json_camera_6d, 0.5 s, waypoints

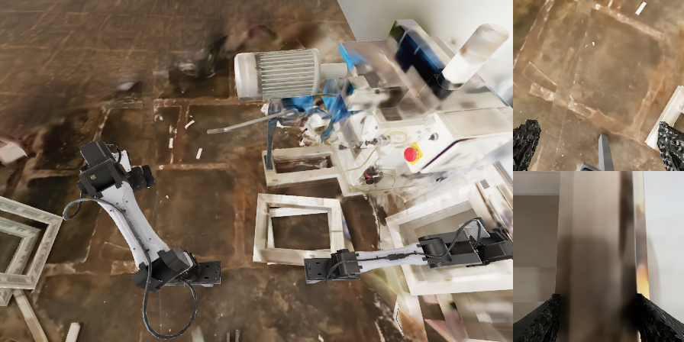R 969 246 942, 78 -39 49, 27 -49 -83, 58. L -393 43 746, -21 11 97, 90 -37 24, 94. Camera 1375, 2 -51 -86
{"right": {"position": [0.969, 0.246, 0.942], "rotation": [-0.560, -0.780, 0.278, 0.274, -0.492, -0.826], "gripper": 0.058}, "left": {"position": [-0.393, 0.043, 0.746], "rotation": [-0.382, -0.924, 0.023, 0.900, -0.366, 0.235], "gripper": 0.094}}

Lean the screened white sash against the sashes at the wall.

{"right": {"position": [0.979, 0.246, 0.943], "rotation": [-0.556, -0.785, 0.273, 0.303, -0.497, -0.813], "gripper": 0.021}, "left": {"position": [-0.393, 0.043, 0.746], "rotation": [-0.381, -0.924, 0.023, 0.901, -0.365, 0.235], "gripper": 0.094}}
